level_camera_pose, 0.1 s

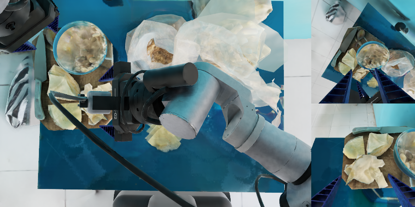R -149 791 36, -73 69 -1, -2 0 100, 102. L -239 660 156, 0 100 -1, 79 0 61, 50. Camera 870, -4 100 4, 100 4 0
R463698259427569499498500600102 L440665289500600499579500561050

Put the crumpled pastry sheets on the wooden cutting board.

R471690260428569500499499600103
